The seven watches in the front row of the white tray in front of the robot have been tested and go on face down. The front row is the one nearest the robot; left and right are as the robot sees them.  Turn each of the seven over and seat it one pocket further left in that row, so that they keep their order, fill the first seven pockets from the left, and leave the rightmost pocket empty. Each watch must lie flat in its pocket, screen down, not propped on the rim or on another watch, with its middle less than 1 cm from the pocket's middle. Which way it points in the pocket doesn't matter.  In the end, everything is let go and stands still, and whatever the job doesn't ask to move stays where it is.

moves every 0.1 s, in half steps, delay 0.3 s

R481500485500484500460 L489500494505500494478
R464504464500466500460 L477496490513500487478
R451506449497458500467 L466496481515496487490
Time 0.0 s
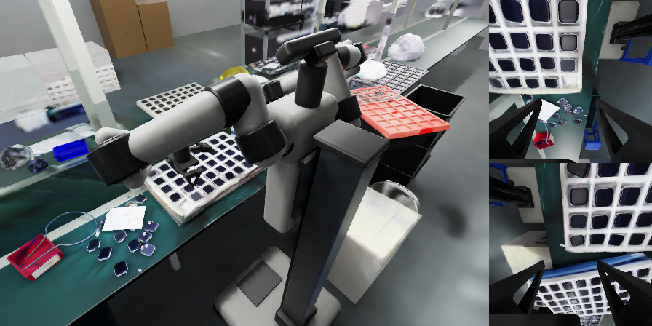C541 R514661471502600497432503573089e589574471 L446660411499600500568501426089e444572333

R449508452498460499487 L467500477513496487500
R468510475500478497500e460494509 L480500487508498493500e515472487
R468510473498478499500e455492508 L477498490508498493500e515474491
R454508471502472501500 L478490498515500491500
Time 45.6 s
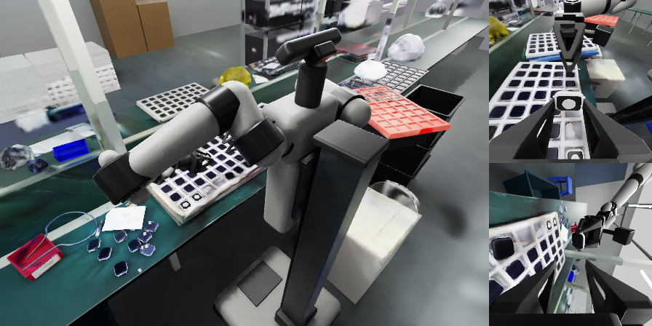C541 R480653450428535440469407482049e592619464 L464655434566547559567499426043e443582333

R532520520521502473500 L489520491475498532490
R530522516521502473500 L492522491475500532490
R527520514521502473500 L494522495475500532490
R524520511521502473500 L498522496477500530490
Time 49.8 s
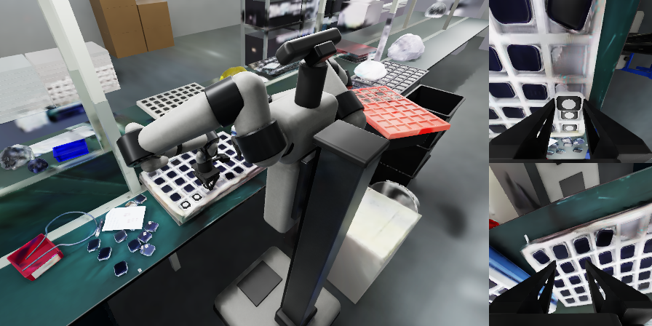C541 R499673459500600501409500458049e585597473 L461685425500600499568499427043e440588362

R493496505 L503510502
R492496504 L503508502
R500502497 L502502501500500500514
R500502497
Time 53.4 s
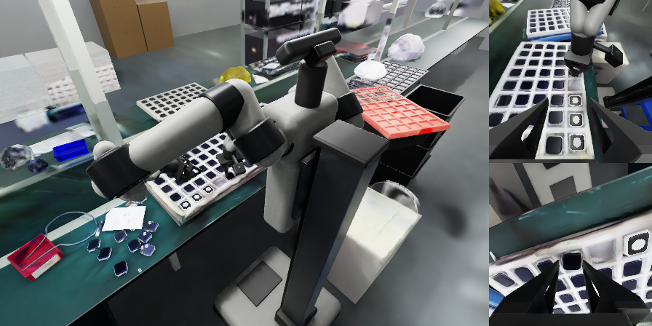C541 R484685444501600500409501459039e565603474 L453657425560556557568500427067e444576329

hold
hold
hold
R499506502
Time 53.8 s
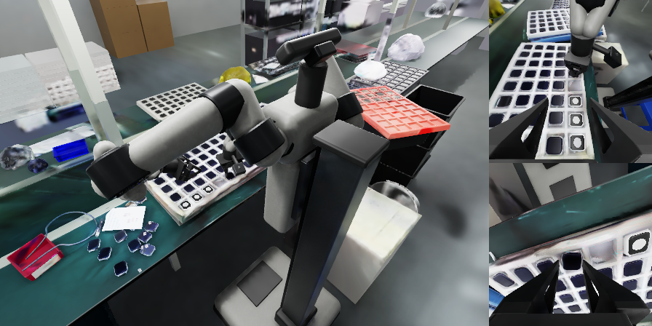C541 R484685444501600500409501459039e565603474 L452656425561556556568500427067e444576329

R496512502
R497516500
R500518497
R502520497
R502518497
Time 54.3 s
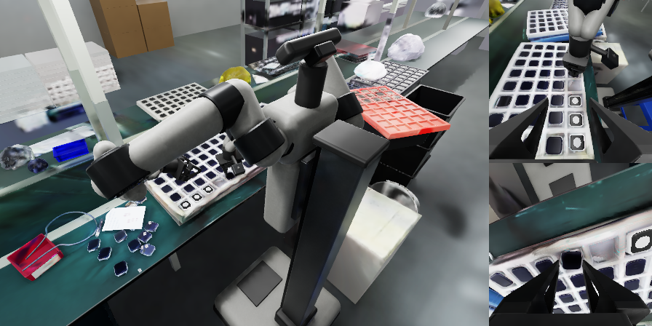C541 R483686445500600501409501459039e564604474 L452656425561556556568500427067e444576329

R502514494
R502510494
R504506495500498500461
R504504495500498500461
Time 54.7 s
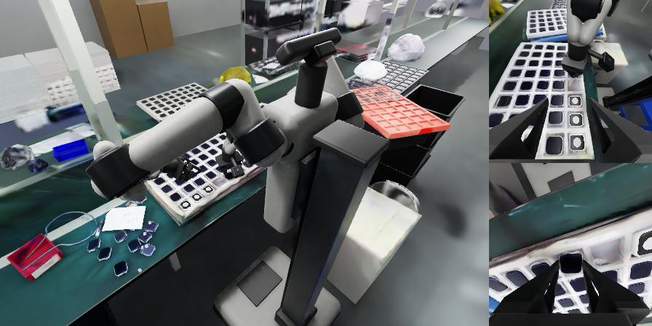C541 R482689446500600501409500460039e564606474 L452656425561556556568500427067e444576329

R502500497498498499464
R501496498498498499464
R501482498498498499464
R502470497
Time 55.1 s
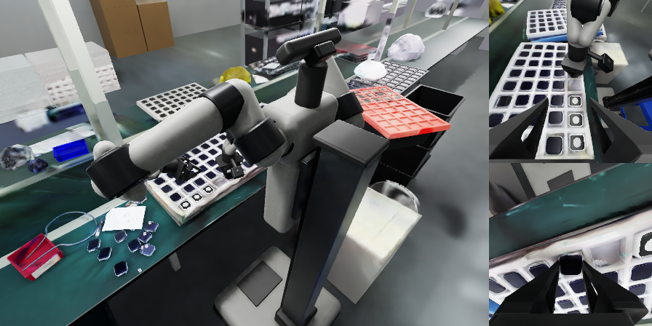C541 R482689446500600501409500459037e563606474 L452656425561556556568500427067e444576329

R497454495492496514490 L502494501507500495500
R495444491483492528490 L503486502511500489500
R494442488479490534490 L505488504513500487500
R494444488478492531490 L506490505513500487500
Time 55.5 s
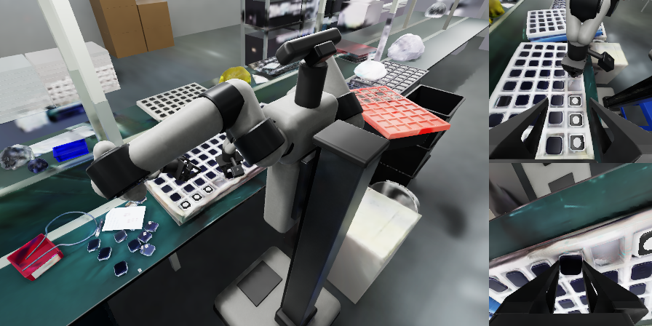C541 R483687446498600499409498459037e566604474 L453656425562554557568500427067e444576329

R490442484477492533490 L509490507513502487500
R489442481477490533490 L511490511514502485500
R492446481477490533490 L513488515514500485500
R492448478477490533490 L516492515514500485500
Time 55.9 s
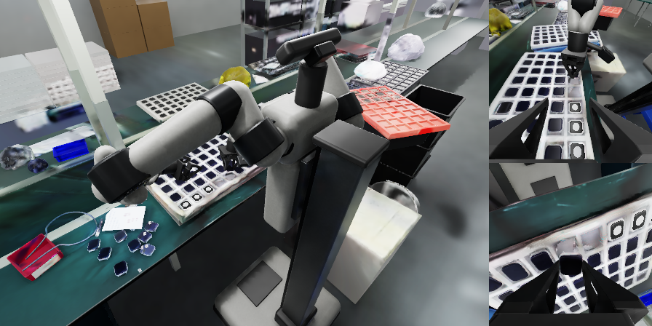C541 R481677447475596485414471458037e575598475 L453653426566543561568499427067e444579329

R489450479477490533490 L518492516514500485500
R486450476477490533490 L518494516514500485500
R486454479478490531490 L518494516515502487500
R490460484478492531490 L518494516514502488500
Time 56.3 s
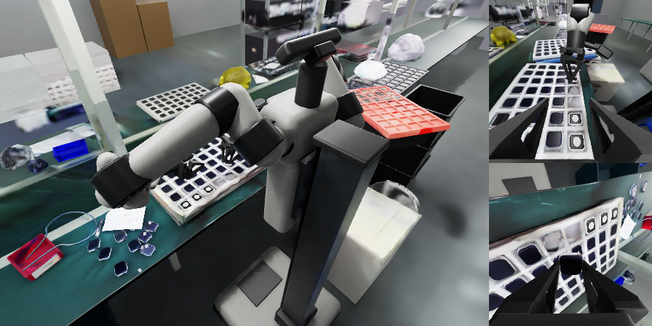C541 R478669447456584470426447460037e581594475 L456651429570530565568499427067e443584330

R490466490478492531490 L519494518513500487500
R492476497479494527490 L518494519514500485500
R493480499479494527490 L518496519514500485500
R491478495479494530490 L519498518513500487500
